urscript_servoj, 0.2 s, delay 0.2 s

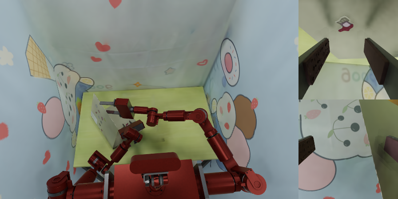R joints -162 -114 154 -61 -57 11 -90, 481 257 282, 24 96 -14, -3 -14 -99, 94. L joints 45 105 131 79 23 -102 -58, 479 152 42, 65 30 -70, -42 91 0, 46. Camera -98 20 1218, 55 -3 -84, -7 -100 -1
servoj([-2.8210, -1.9972, 2.6874, -1.0703, -1.0009, 0.1969, -1.5780]) # right
rq_move(0) # right
servoj([0.7821, 1.8372, 2.2803, 1.3774, 0.4026, -1.7829, -1.0184]) # left
rq_move(131) # left

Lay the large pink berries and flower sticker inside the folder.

servoj([0.8597, 1.8791, 2.3849, 1.4585, 0.4819, -1.8887, -1.1099]) # left
